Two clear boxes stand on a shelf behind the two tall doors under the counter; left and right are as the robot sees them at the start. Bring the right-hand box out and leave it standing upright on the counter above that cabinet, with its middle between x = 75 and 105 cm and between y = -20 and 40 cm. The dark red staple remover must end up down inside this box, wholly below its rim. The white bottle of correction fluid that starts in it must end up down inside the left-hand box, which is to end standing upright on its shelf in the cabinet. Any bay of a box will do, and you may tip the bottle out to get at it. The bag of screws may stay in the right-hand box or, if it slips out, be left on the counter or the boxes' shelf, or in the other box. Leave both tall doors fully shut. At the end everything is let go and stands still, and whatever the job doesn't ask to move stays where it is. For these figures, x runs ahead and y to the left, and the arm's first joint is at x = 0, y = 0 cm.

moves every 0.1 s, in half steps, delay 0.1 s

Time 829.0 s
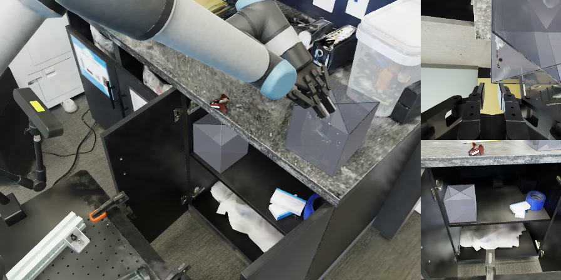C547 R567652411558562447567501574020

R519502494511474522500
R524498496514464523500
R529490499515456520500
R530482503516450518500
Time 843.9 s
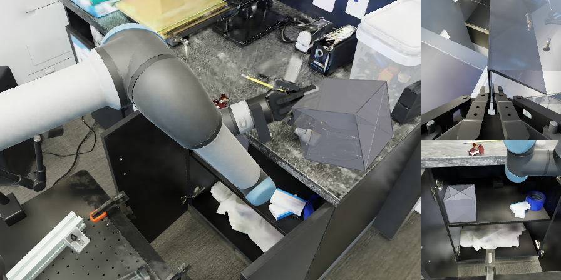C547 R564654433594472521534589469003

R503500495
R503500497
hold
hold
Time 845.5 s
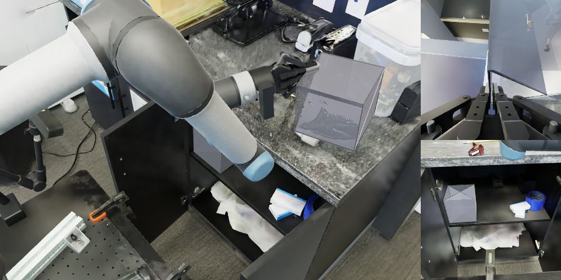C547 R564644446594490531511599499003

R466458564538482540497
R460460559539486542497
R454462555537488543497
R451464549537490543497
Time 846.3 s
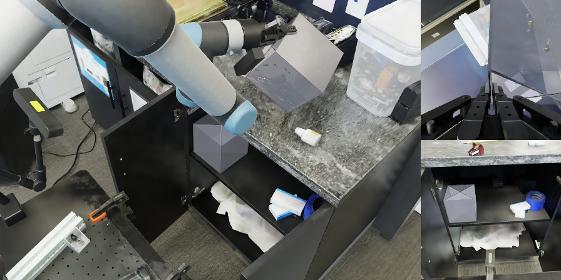C547 R550632463587520546459581542003

R458486520519498526497
R467490515515500520497
R478494511508500512497
R488498508
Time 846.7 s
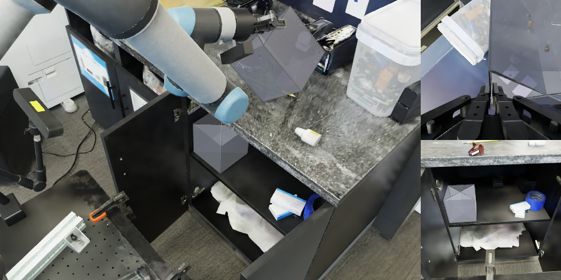C547 R544629466583528548447568550003

R492500507
R493500504
R493500504
R495500504
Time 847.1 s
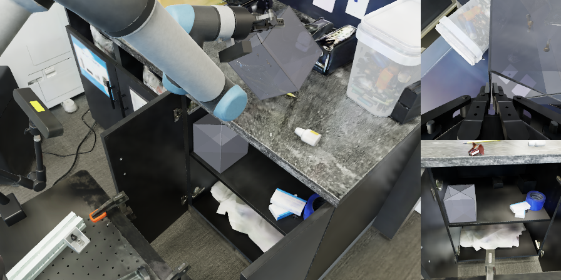C547 R543629466582529548446567551003

R497500503
hold
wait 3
R496502506503500503497
R487514519507500510497
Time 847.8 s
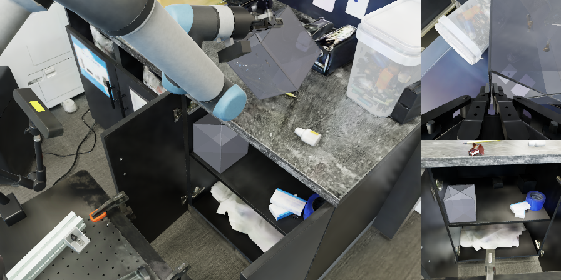C547 R542629467582529549446567551003

R474528538513500521497
R459544555519502532497
R446556568522504541497
R436568575524508547497
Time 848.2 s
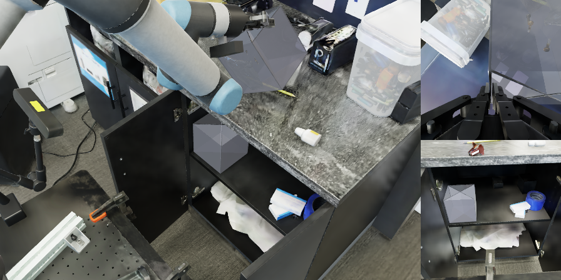C547 R537634474578536551438554557003

R428574578524510549497
R421576576522512550497
R419574568520512548497
R423568560517514545497
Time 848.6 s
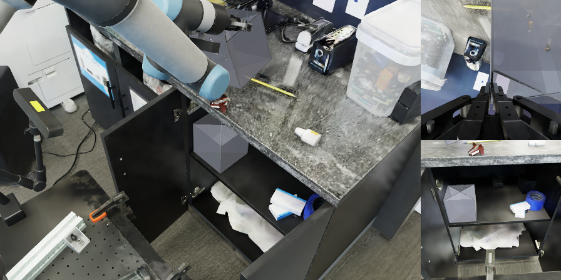C547 R524645488568551553430524567003

R432560549514514537497
R446548536509512529497
R466534519504506520497
R486522509501502510497
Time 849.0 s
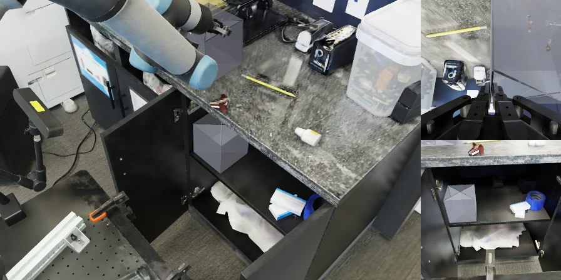C547 R512654496560560553432502574003

R498514501
R502508499
R501508497
R501508497
R501508497
R502506499
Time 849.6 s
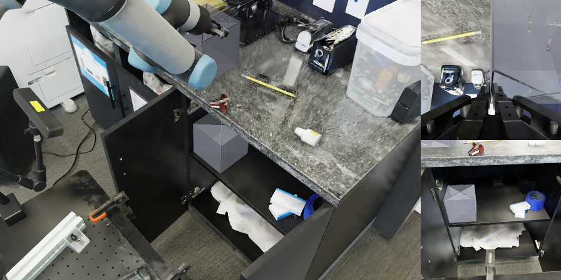C547 R511655497558562553433500574003

R502504499
hold
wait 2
R500514500
R500526500
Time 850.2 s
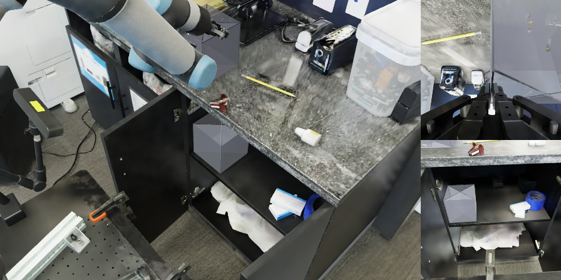C547 R511656497558562553433500574003

R500528500
R500518500
R500510500
R500506500
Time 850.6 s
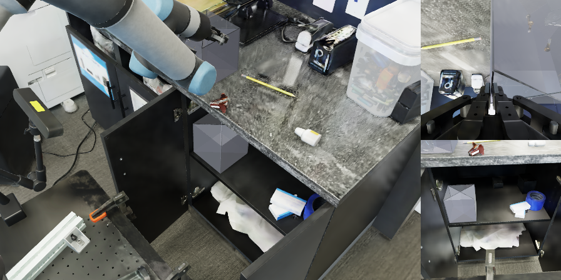C547 R511661497558562553433500574003

R502504499
hold
hold
hold
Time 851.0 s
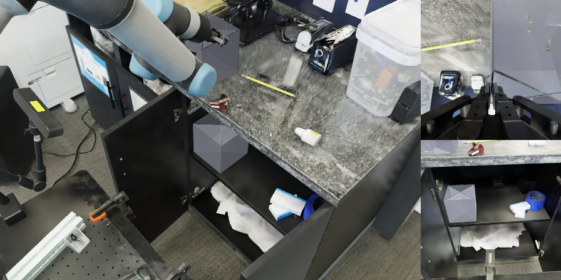C547 R511661497558562553433500574003

hold
R501500502499500498517
R501500502499500498517
R500500500500500500517
R498500501500500500506
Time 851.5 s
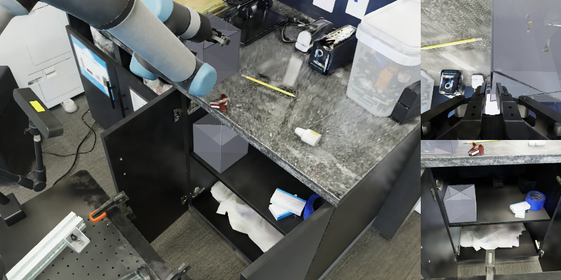C547 R511661497558562553433500574017

hold
hold
hold
hold
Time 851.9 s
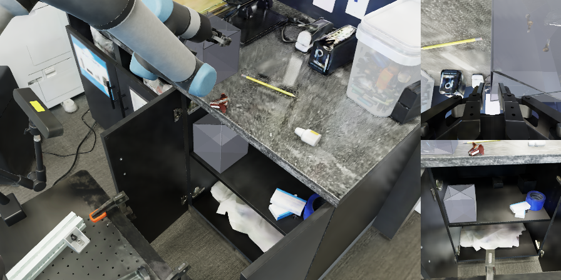C547 R511661497559562553433500574020

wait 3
R498490501
R498478501
R500466500
R500462500
R500470500
R499470498500500500540
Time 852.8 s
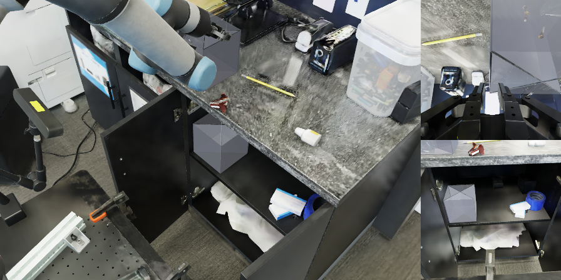C547 R511656497558562553433500574020

R497468497500500500540
R494460496500500500540
R497468497502500499537
R499480498502500499525
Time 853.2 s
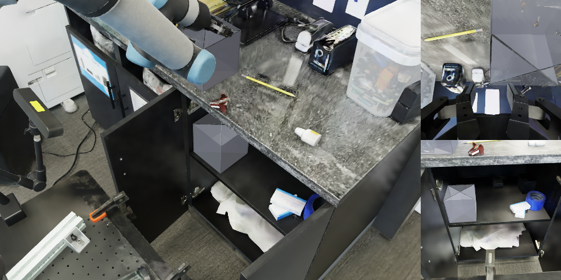C547 R510652496558562553433500574051

R500490500502500499513
R502492499
R502492499
R502496499
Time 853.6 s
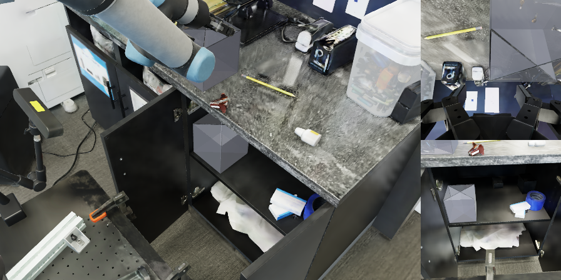C547 R510650496558562553433500574070

hold
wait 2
R503502497499502504500
R508510491497502518500
R515520481496506535500
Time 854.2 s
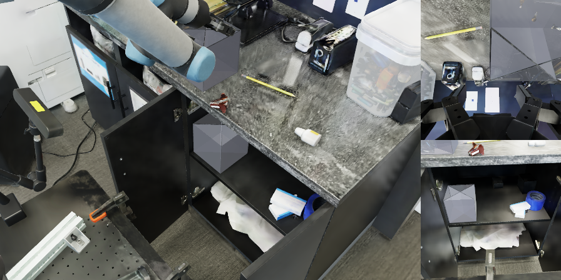C547 R510650496557563553433499574070

R517526469498510551500
R514526458499514561500
R507520449498518566500
R499510446498522566500
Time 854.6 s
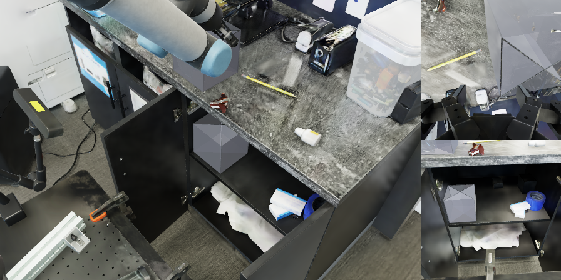C547 R512655490537580548442479579070

R493500446497522562500
R492494454498520551500
R495492470500514532500
R500494487500506513500
